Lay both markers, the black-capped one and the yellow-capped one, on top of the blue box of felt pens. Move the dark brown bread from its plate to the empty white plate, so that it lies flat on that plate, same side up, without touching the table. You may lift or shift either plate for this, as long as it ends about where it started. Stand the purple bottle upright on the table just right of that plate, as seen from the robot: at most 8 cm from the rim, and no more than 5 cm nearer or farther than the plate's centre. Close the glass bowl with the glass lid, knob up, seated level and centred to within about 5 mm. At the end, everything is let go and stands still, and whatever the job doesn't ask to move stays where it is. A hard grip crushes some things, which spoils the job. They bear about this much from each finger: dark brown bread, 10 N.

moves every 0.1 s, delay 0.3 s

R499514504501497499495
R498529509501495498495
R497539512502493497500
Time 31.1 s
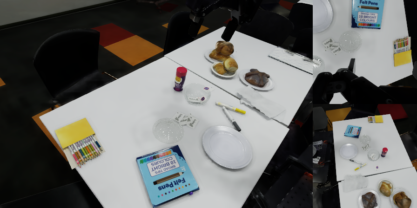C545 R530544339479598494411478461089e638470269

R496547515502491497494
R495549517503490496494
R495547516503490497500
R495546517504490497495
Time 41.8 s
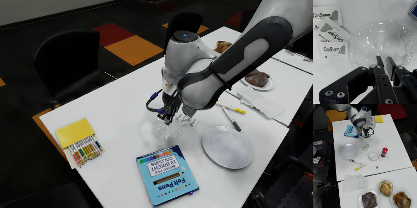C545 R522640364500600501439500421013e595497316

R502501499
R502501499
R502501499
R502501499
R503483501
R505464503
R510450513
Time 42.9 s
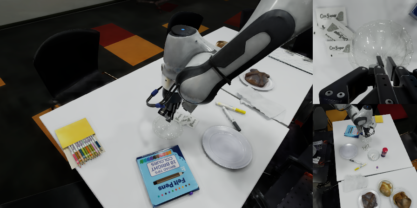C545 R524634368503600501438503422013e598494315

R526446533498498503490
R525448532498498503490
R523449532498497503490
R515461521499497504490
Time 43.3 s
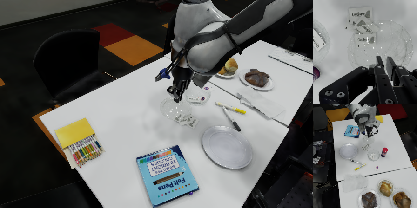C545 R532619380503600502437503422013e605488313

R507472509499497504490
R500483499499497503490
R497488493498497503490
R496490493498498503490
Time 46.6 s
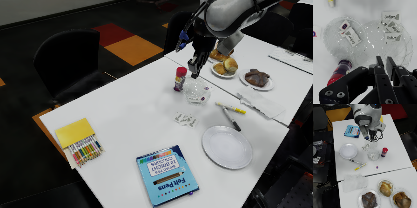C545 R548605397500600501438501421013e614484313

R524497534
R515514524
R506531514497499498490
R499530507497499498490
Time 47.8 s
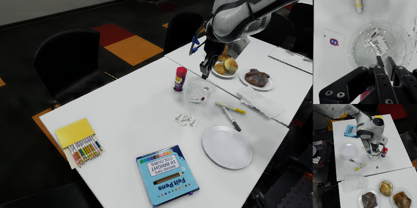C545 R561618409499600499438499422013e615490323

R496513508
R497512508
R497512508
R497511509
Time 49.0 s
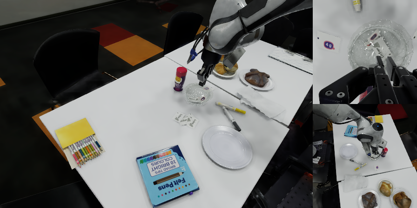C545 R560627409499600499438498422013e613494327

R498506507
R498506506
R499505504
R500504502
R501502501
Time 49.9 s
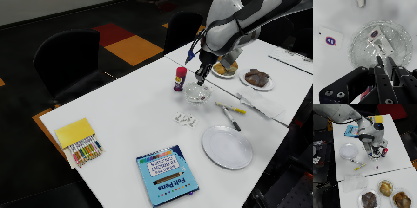C545 R559628411500600501439501420013e611496328

R502502498499501500523
R502502498499501500523
R502501498499501500522
R501499499500501500512
R499495500
R499494500
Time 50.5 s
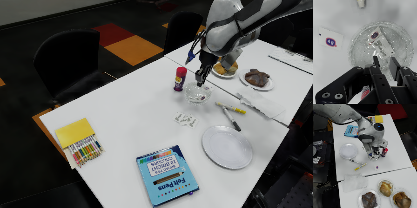C545 R560629411501600500439500421033e611496328

R499494499
R500495498
R500496497
R500497497
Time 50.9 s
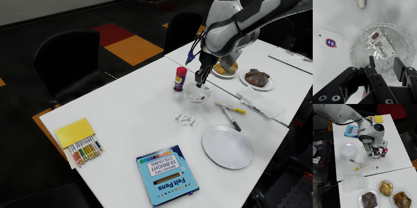C545 R560629411500600500439500421036e611496328

R501497496
R501499496
R506482497499502501500
R512465498499503501500
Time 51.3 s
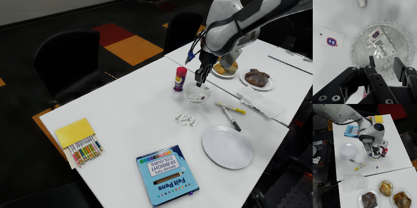C545 R559628412500600501439501421036e611496328

R523462501499511504500
R532465503500518507500
R542477503499523509500
R548488503499524509500
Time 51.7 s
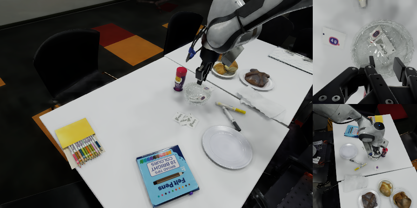C545 R561622413500600502436501423036e614493326

R538495502500519508500
R537498505501520509500
R537499506502522510500
R527499505502518508500
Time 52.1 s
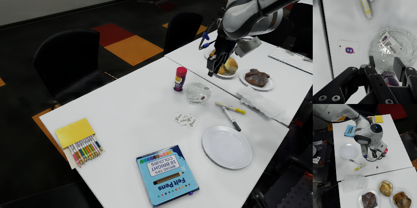C545 R574616415494600501421496438036e620488322

R533498507502519508500
R536497508502522509500
R527498507502518508500
R533498508502519508500
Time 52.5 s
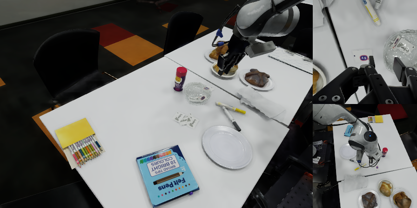C545 R583616416489599503413491452036e624486321

R537497510502521508500
R528497508503517507500
R534497510503519507500
R538497510503522508500
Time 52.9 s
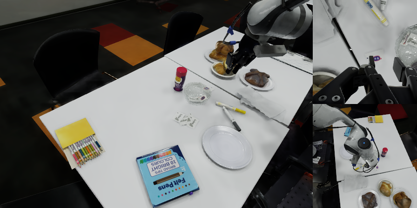C545 R593615418482598506406485471036e628484320

R530498508502518507500
R536497509502520507500
R539497511503522507500
R530497510503517506500
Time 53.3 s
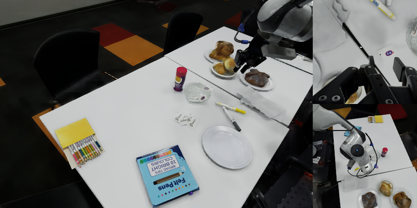C545 R603614420478597511403479488036e631483319

R536497510503519506500
R539497511503522507500
R532497509503518506500
R537497509502520506500
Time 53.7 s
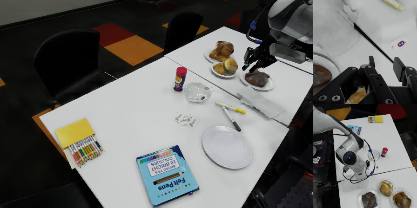C545 R612614422474595515404473505036e634482319

R541497511502522507500
R533497509502518506500
R538498510503519506500
R542498511503522507500
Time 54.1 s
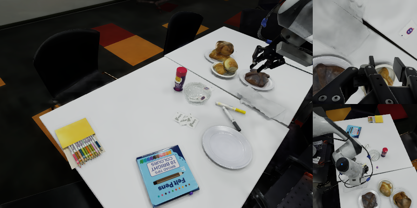C545 R621613424472594520407468520036e637482318

R533498509503518505500
R538498509502519505500
R542498511502522506500
R534499509502518505500
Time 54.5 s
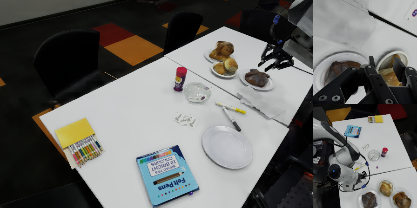C545 R632612426470591527417461539036e640482318

R540499511502520506495
R544499513502522506495
R535499512502518505500
R537499514502519505500
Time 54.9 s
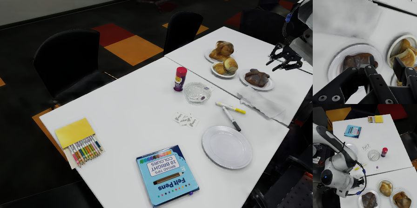C545 R641612428470590532426457552034e643482318

R535499515502519505500
R535500516502519505500
R529501514502514503500
R527503514502513502500
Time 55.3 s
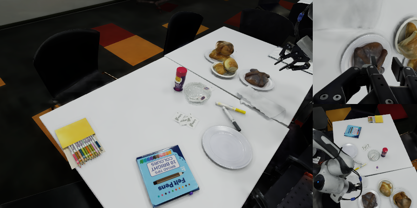C545 R650611429471588538439453564031e645482318

R524504514502512502500
R523505514502511502500
R523505513502510502500
R523506513502510501500
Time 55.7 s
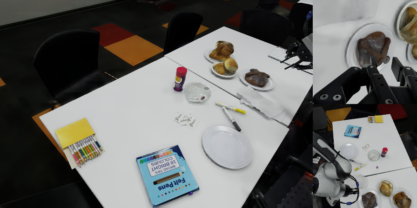C545 R656609430472587541449450570031e646482318

R522506512501509501500
R521506512501509501500
R520506512501509501500
R518506512502507501500
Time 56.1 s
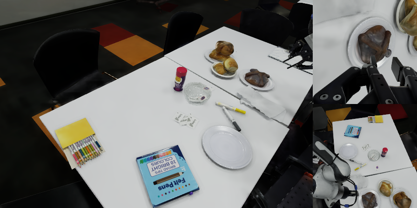C545 R659609431473586544455449573031e647482318

R516506511502506500500
R514506510502505500500
R512507510502504499500
R511507509501503499500
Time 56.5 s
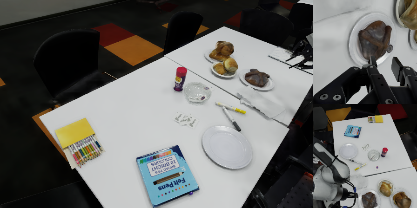C545 R662609432474586545459448575031e647483319

R511507509501503499500
R509506508
R507505506
R504503504
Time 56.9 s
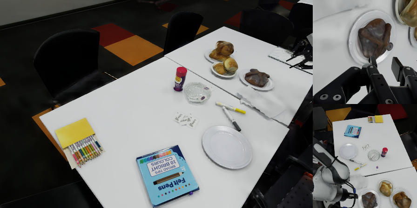C545 R663609432475585546460448576031e648483320

R502500501
hold
R500498499
R499498498
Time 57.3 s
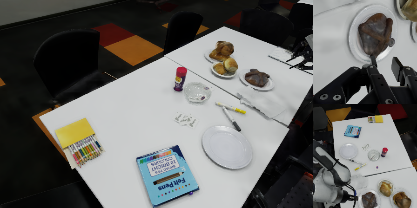C545 R665611434476585546462448576031e648485321

R499498498
R499498498
R499498498
R499498498
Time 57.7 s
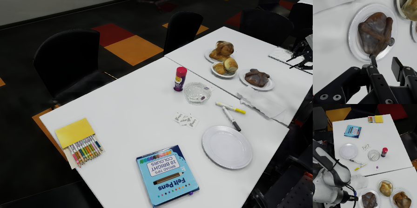C545 R665611434476585546461448576031e648485322

R499498498
R499498498
R499498498
R499499498
R499499497
R499500497
R499500497
R499501497
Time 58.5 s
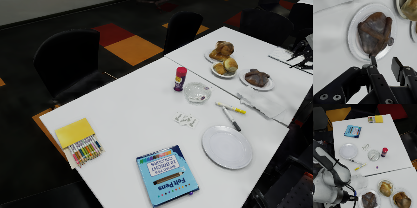C545 R665610435476585547461447576031e648485321

R499501498
R499500498
hold
hold
hold
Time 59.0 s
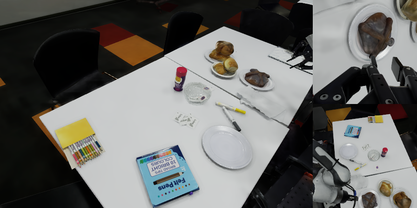C545 R665611434476585546461448576031e648485321

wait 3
R498515501506500503500
R498530502511500506500
R499538502513500506500
R503549503513500506500
R504553506514500506500
R503545511513500506500
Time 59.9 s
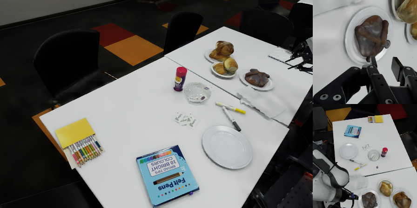C545 R663614433471579554464439571031e650486323

R503546514514500507500
R503547515515500507500
R501547514515500507500
R502547512513500507500
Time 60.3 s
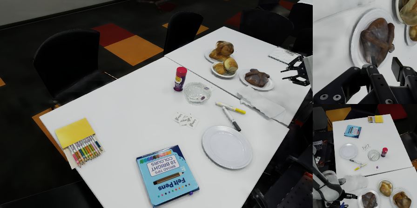C545 R663626432467569564469428562031e657492328

R504538510509500505500
R504533510505501503500
R503529510
R502524509
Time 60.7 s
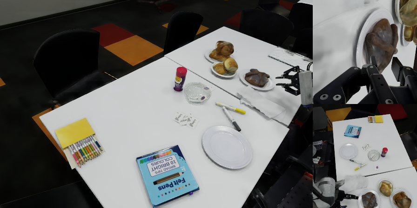C545 R662637433462557573474418551031e663499333

R501522508
R501522507
R501520506
R501519505
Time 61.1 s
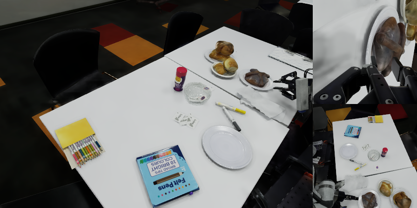C545 R663642434462555574475416549031e665504336

R501518504
R501517503
R501517503
R501518503
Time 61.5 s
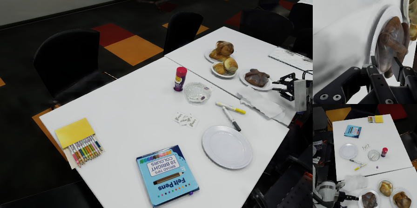C545 R663643434462555574475416549031e666505337

R501518503
R501518503
R501518503
R501517503
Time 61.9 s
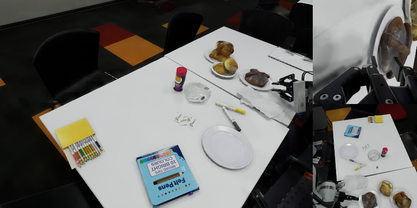C545 R663645434462555574475416549031e666507338

R501515503
R501514503
R501513503
R501513503
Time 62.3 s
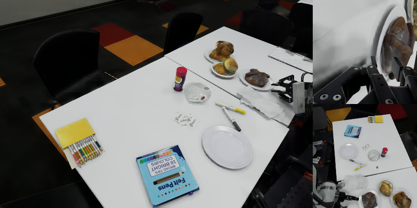C545 R663646434462555574475416549031e666508339

R501512503
R500512503
R500509502
R500507501
R500500500500500500500
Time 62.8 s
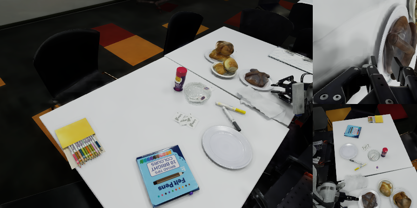C545 R663648435462554575475416548031e667509339

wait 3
R499500499
R498500499499499500500
R496500502
R494500505
R493500508
R493500510
R494500510
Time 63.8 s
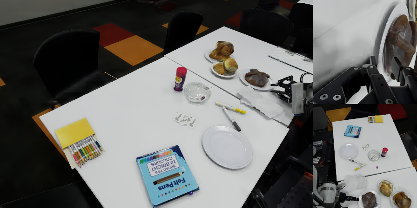C545 R663648436461554575475416548031e667509340

R495501510
R497500507
R499501504497502500500
R500501502497502500500
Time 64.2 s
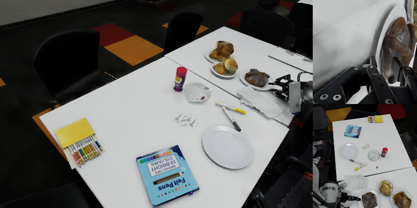C545 R661648439460553575474415546031e666510341

R501501501497502500500
R502496500499501501485
R502492499502501503485
R502487498505501504473
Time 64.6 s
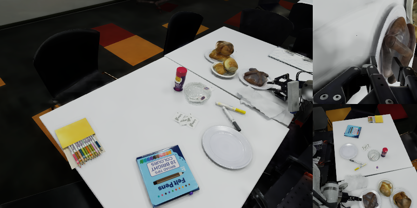C545 R660648440460553575474415546031e665511341

R502483497508501506484
R502480495509501506485
R502479493509500506495
R502474492510500505500
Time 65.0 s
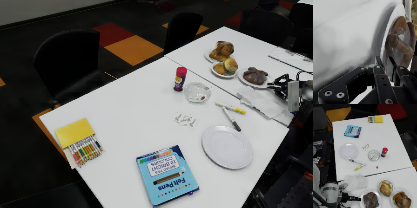C545 R660647440460550577477414544005e666511341

R501468493511500506500
R500458493510500505500
R499450493509500504499
R498442493508500503499
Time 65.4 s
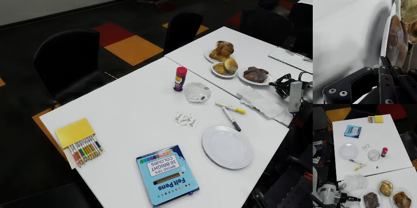C545 R661643440458542580481409538001e668510340

R497437492507500503499
R496449491506500503499
R495462490504500503499
R495475489502500504499
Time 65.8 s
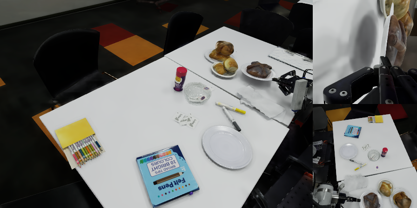C545 R662636441457536583483407532001e669508337

R495482490501500504499
R496484491501500504499
R496484492502500504499
R498485493501500503499
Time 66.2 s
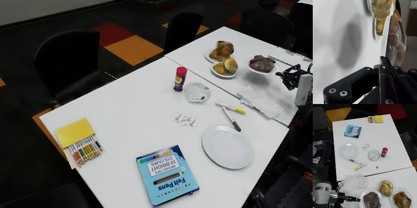C545 R662629441457534584483406529001e668502334

R499488495
R499493497
R498497499
R497501500
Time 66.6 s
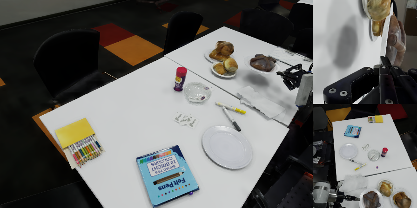C545 R661625439457532584486405528001e668501333

R498503500
R499504500
R500504501
R500503501
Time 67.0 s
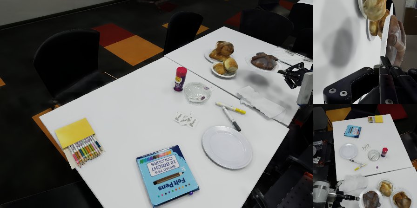C545 R661624438457531585486405528001e668499331

R501503502
R501503502
R501503502
R501503502
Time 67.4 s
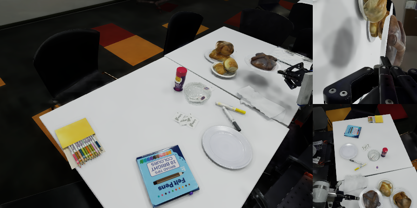C545 R661624438456532584486405528001e668499331

R501503502
R502503502
R502502502
R502501502
R501501502
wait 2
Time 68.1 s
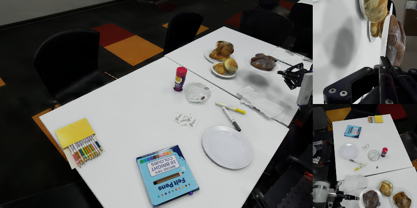C545 R661624438456532584486405528001e668500332

hold
hold
R497480490500496500499
R495461479500493500499
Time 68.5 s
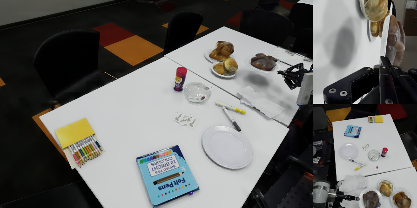C545 R661625439456532584486405528001e668500331

R493454467500488500499
R491452456500485500499
R491461456500486500499
R489473450501485500499
R487482446501483501499
